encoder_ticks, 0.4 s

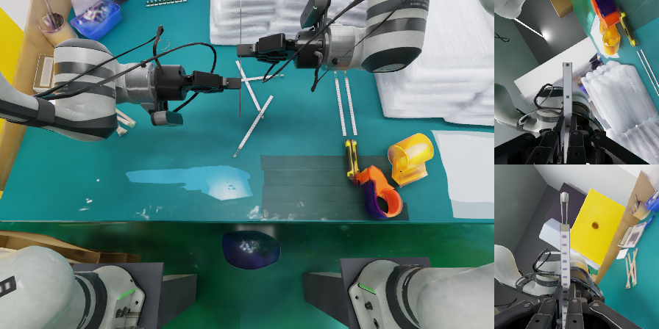R joints 3 17 6 -130 96 96 -87, 497 -2 292, 2 100 -1, 50 -2 -87, 10. L joints 32 21 -39 -138 -88 102 -87, 438 17 257, -4 -100 0, 50 -2 -87, 10. Camera 67 -1 704, 37 -1 -93, -2 -100 0
2081,2238,2115,574,3144,3142,1053,10,2411,2285,1606,481,1047,3212,1063,10

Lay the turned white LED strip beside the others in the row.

2080,2237,2112,572,3142,3140,1053,0,2413,2285,1607,481,1050,3210,1062,24
